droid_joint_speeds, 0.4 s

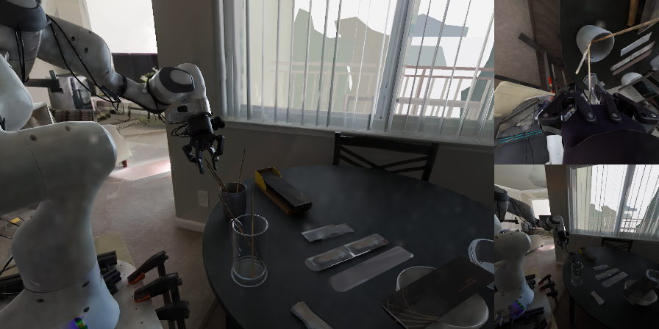R joints 108 54 -76 -114 25 101 151, 409 242 196, -11 -57 -82, 72 -61 33, 42. Camera 52 -504 562, 51 76 -39, 83 -56 1

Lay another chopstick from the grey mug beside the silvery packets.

[0.00, 0.13, -0.03, 0.01, 0.12, -0.03, -0.09, 0.53]
